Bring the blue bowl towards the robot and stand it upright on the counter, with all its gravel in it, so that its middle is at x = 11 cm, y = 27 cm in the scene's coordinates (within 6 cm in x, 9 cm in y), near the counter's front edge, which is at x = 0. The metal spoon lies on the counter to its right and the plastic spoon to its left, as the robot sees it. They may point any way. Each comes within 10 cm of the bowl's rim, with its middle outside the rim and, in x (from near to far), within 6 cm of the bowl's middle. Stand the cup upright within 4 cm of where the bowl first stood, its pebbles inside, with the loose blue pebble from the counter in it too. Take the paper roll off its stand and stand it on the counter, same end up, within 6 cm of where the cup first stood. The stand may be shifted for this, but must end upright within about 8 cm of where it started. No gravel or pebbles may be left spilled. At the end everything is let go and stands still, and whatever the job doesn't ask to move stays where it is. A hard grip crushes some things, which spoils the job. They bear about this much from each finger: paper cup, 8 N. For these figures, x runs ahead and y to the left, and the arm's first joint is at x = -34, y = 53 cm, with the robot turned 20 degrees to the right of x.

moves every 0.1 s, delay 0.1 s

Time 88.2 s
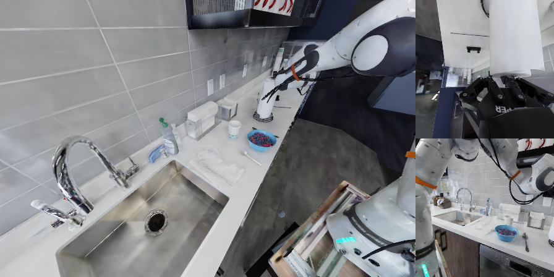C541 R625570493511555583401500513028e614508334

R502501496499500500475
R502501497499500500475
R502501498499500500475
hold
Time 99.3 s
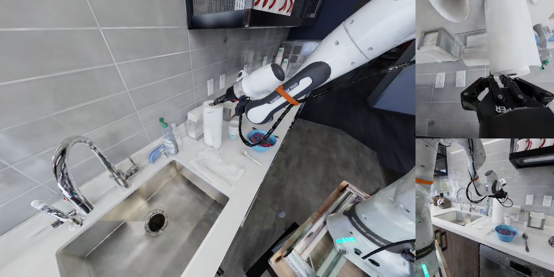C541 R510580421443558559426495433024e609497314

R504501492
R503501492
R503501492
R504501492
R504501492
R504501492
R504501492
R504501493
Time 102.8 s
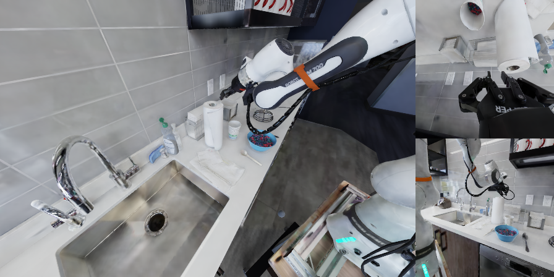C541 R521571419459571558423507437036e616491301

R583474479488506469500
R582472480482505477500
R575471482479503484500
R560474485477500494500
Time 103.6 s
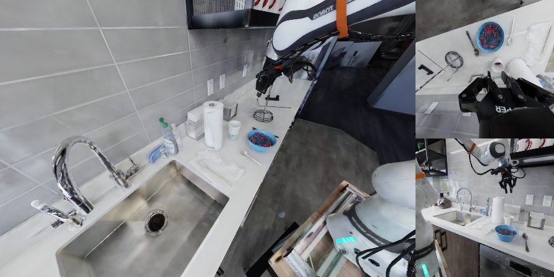C541 R567565408496597524421512440036e616488282

R501489501491496507500
R493491503495496506500
R488492504498496506500
R487492505499496506500
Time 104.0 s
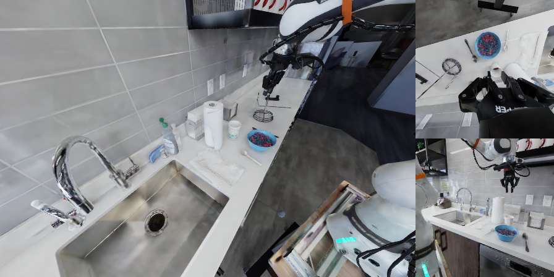C541 R573564406494599514421504439036e618488285

R487491505500496505500
R488491505501497505500
R488491506501497505500
R490492505501497504500
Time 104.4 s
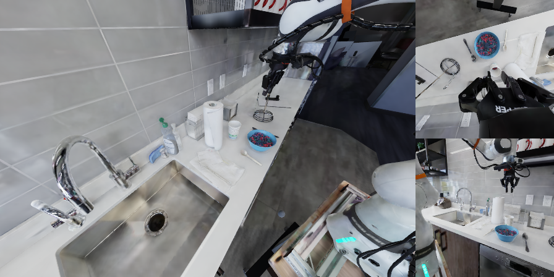C541 R571563406492599513422502438036e618488285

R493495504501498503500
R496498503
R498500502
hold
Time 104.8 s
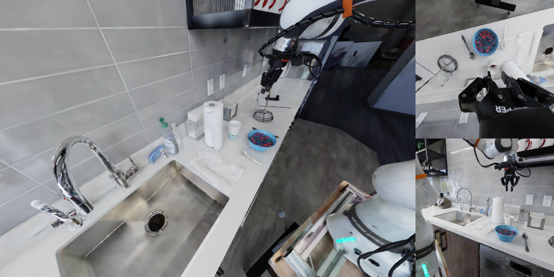C541 R569561407489599513423500436036e618488286

hold
hold
hold
hold
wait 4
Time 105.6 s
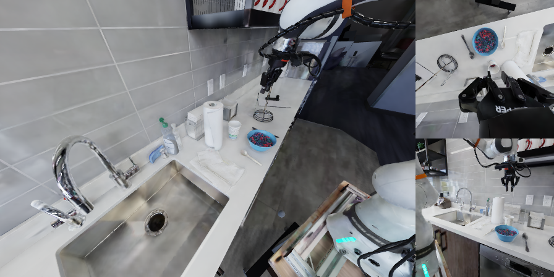C541 R569561408489598513423500436036e618488286

hold
hold
hold
hold
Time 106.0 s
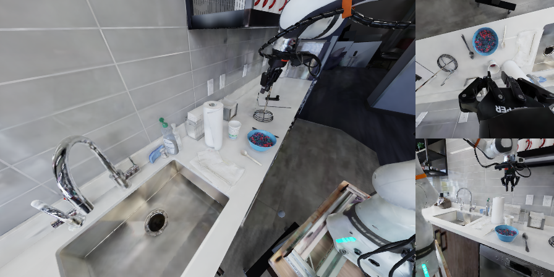C541 R569561408489598513423500436036e618488286

hold
hold
hold
hold
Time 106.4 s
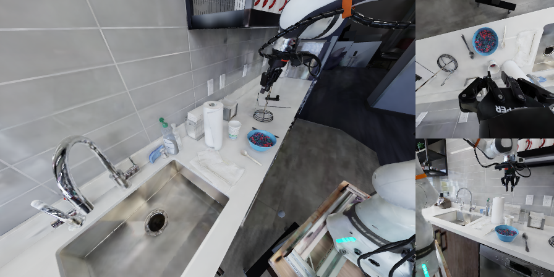C541 R569561408489598513423500436036e618488286

done
